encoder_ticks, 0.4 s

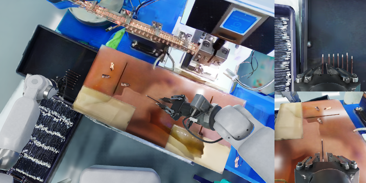R joints -129 -32 66 96 76 -4 -25, 525 -167 13, 33 62 -71, 89 -46 0, 17. L joints 20 -68 4 -45 -118 12 -56, 653 312 -253, 34 1 -94, 88 -36 31, 12. Camera 348 -90 771, 27 1 -96, 5 -100 0
582,1679,2801,3143,2917,2002,1758,17,2281,1275,2091,1539,706,2183,1412,12

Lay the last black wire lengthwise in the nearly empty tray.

565,1671,2803,3134,2919,2016,1763,0,2281,1275,2091,1539,706,2183,1412,12
